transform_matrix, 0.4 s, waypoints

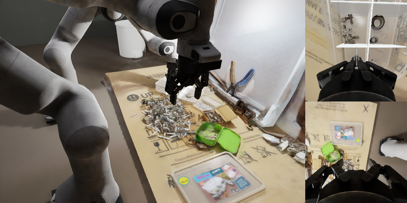R 329 -303 302, -3 1 -100, -100 1 3, 85. L 648 303 28, -1 1 -100, -89 -46 0, 4. Camera -20 -766 647, 38 76 -53, 90 -44 0
right matrix: -0.007 -1.000 -0.028 0.329 -1.000 0.007 0.006 -0.303 -0.006 0.028 -1.000 0.302; gripper: 0.085
left matrix: 0.459 -0.889 -0.009 0.648 -0.888 -0.459 0.013 0.303 -0.016 0.002 -1.000 0.028; gripper: 0.004

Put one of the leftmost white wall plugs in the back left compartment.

left matrix: 0.471 -0.882 -0.001 0.651 -0.882 -0.471 0.003 0.300 -0.003 -0.001 -1.000 0.030; gripper: 0.000
